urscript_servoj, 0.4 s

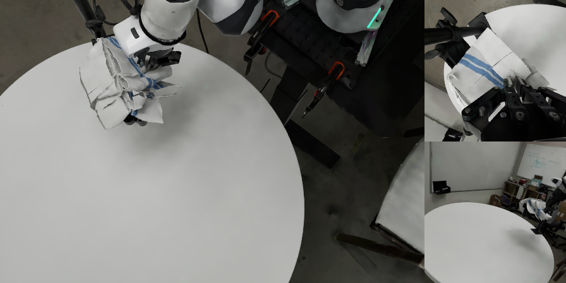R joints -37 12 -1 -150 -36 179 -25, 421 -252 235, 23 -18 -96, -40 88 -26, 9. Camera 618 99 1315, -14 -11 -98, -64 77 0
servoj([-0.6373, 0.2125, -0.0123, -2.6159, -0.6301, 3.1238, -0.4321])
rq_move(228)

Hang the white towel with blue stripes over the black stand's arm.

servoj([-0.6373, 0.2077, -0.0111, -2.6218, -0.6296, 3.1216, -0.4321])
rq_move(255)
